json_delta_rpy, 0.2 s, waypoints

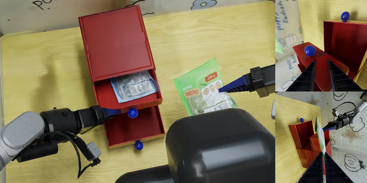R 261 -165 303, -2 91 -41, 9 41 91, 7. L 283 124 190, 8 -79 -60, -2 60 -80, 31. Camera 48 109 1266, 26 -6 -96, -21 -98 0

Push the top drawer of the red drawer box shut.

{"right": {"position": {"x": 0.6, "y": 0.2, "z": 0.4}, "rotation": {"roll": 0.5, "pitch": 0.3, "yaw": -0.3}, "grip": 0.00}, "left": {"position": {"x": 65.0, "y": 2.1, "z": -0.2}, "rotation": {"roll": 0.6, "pitch": -3.6, "yaw": 3.8}, "grip": 0.29}}
